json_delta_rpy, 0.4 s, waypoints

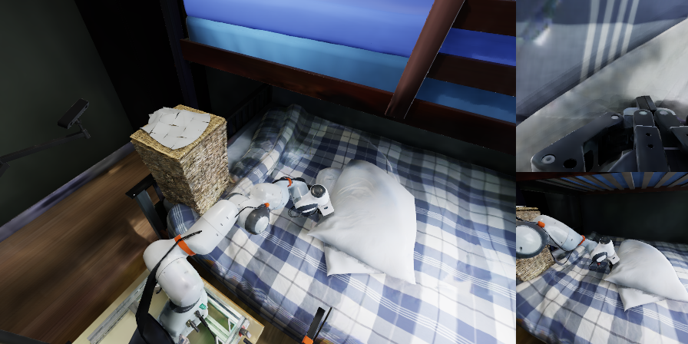R 826 -273 66, 49 -6 -87, 87 12 48, 0. Camera -107 -417 1258, 58 38 -72, 56 -83 0

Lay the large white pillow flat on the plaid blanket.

{"arm": {"position": {"x": -9.2, "y": 35.5, "z": 8.5}, "rotation": {"roll": -3.1, "pitch": -0.9, "yaw": -0.6}, "grip": 0.00}}
